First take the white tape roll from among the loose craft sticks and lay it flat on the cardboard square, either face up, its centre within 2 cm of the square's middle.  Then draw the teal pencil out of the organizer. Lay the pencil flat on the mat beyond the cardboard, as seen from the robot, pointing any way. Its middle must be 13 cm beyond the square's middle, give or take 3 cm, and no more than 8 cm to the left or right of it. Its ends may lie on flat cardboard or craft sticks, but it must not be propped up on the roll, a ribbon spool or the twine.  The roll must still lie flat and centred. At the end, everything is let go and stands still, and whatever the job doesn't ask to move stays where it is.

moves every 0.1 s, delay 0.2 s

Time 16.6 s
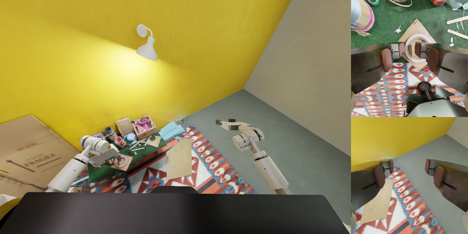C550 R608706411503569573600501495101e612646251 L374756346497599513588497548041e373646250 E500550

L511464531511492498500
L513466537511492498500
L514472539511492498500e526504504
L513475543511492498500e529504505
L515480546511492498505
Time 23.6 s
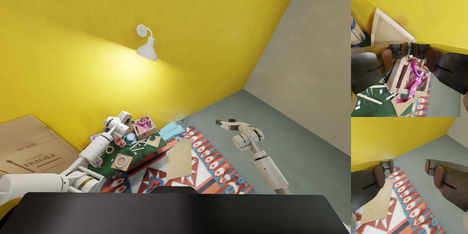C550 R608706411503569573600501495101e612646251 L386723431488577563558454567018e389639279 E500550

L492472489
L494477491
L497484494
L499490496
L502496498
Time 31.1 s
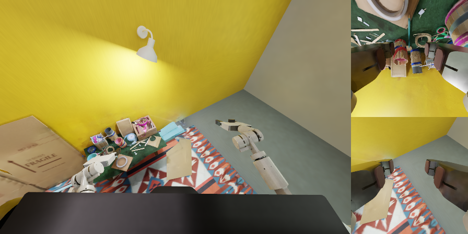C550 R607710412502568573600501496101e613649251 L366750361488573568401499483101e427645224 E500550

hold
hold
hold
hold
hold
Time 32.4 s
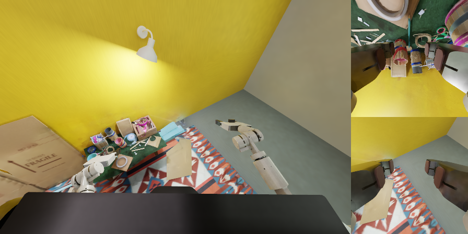C550 R607710412502568573600501496101e613649251 L366750361488573568401499483101e427645224 E500550

done
